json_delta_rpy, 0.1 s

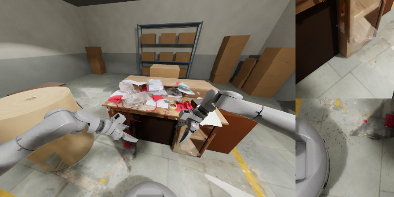R 430 -199 146, 3 38 -93, 100 -9 0, 119. L 433 132 152, 37 -52 -77, -82 -58 0, 119. Base. Camera 48 22 679, 85 0 -52, 0 -100 0

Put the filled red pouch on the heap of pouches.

{"base": {"forward": 4.9, "left": 0.4, "turn_left": -0.2}}
